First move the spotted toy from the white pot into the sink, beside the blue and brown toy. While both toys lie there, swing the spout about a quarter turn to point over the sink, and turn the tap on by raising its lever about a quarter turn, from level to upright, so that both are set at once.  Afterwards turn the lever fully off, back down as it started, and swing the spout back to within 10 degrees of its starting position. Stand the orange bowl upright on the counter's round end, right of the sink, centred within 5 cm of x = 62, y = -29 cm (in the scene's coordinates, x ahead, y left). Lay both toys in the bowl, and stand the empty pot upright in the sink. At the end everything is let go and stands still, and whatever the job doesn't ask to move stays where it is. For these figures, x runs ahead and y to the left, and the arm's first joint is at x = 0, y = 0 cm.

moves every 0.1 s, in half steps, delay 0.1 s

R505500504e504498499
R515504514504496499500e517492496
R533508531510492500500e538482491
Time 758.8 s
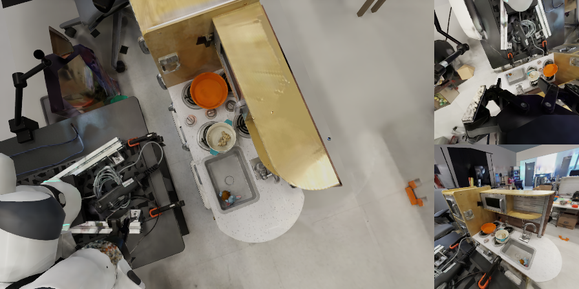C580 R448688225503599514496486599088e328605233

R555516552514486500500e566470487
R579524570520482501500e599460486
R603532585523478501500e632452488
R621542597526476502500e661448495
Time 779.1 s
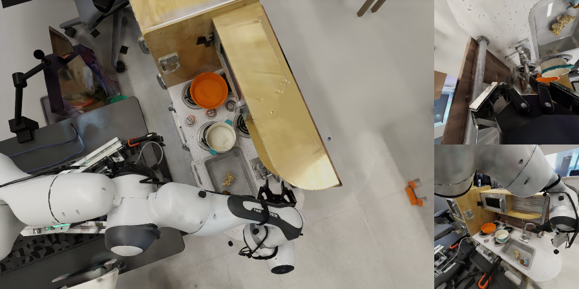C580 R552789265507565576401499510054e448685242

R525530515499504498471
R524522508499506498471
R526516502499506498474
R522514500501506497484
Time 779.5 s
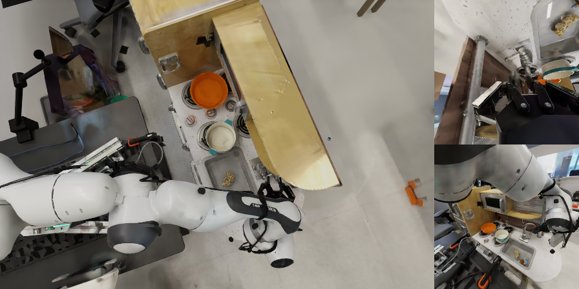C580 R553792267507566575401499510031e447688243

R505514494502508499494
R491516487502512499500
R472512480502518499500
R457504479501520497500e505404521
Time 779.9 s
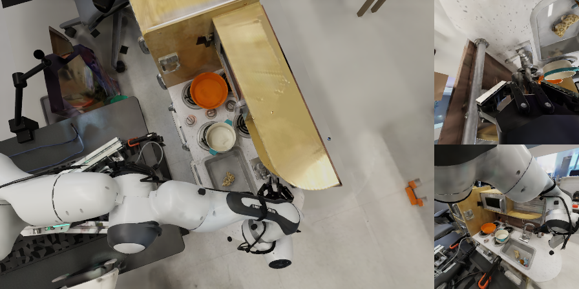C580 R552794266509566575401498513025e447687243

R442492489499522496500e503378529
R430480499499522496500
R421474512499522496500
R415474521499522496500
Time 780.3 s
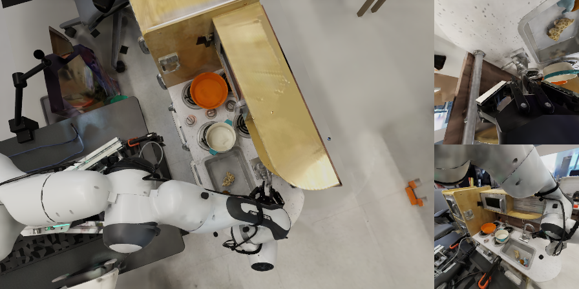C580 R545797262517566574403498524025e448677245

R418476532497522495500
R424478534497520495500
R440478529497516495500
R455478526497514495500
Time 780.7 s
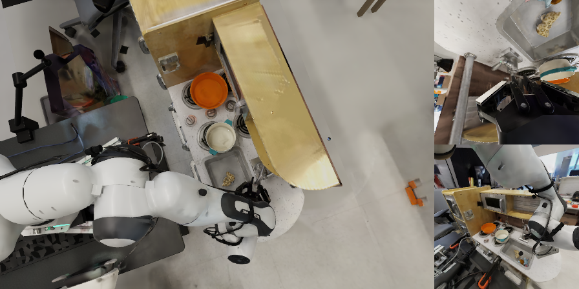C580 R534797267524565572406497534025e447665250

R469478519497512495500
R478478515497512495500
R486480512497510495500
R493482507496508493500
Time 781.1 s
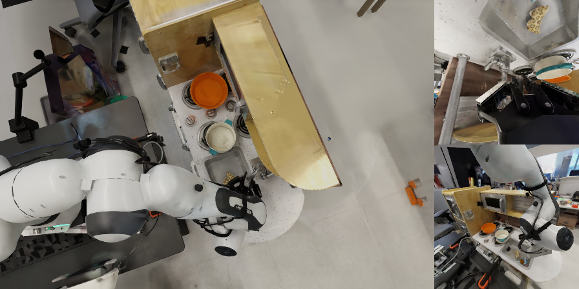C580 R529796271528565570408496539025e445658253

R495484506496506493500
R497486507496506493500
R497486509497508492500
R500488507496506493500
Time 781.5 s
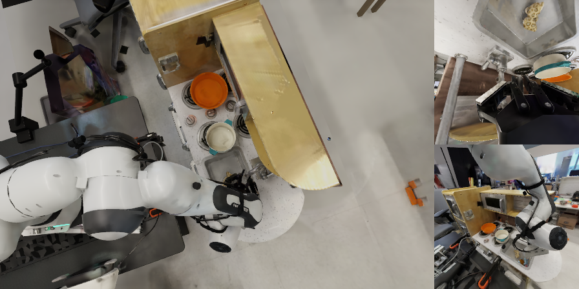C580 R526795273530566570409497542025e444656255

R502488503496504493500
R506488498496502493500
R508488494496502493500
R510488493496502493500
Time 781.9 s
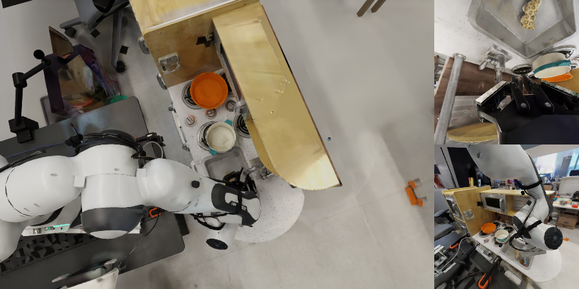C580 R525795274531565569410497543025e444655255

R510488493496502493500
R508488494497502495500
R506492498
R504496499
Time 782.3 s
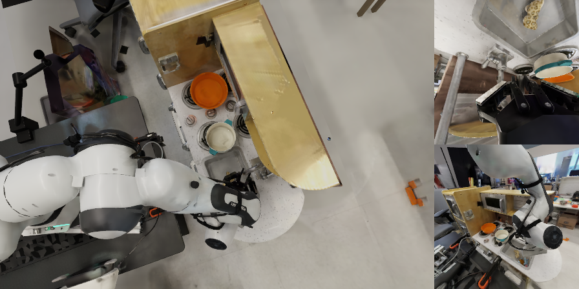C580 R526794273533566568410499544025e444654255

hold
hold
hold
hold
R500502500500500500540
